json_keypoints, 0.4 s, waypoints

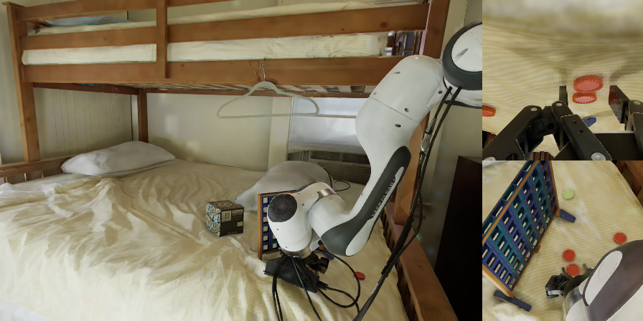R 566 -81 131, 11 -64 -76, 97 23 -5, 47. Camera 193 593 609, 70 -68 -20, -69 -72 4
{"arm": {"points": [552.8, -4.1, 222.1, 533.9, -88.3, 132.3, 598.8, -72.9, 129.0]}}

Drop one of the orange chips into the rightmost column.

{"arm": {"points": [554.8, -7.5, 213.9, 536.1, -91.3, 123.7, 600.2, -74.7, 119.4]}}
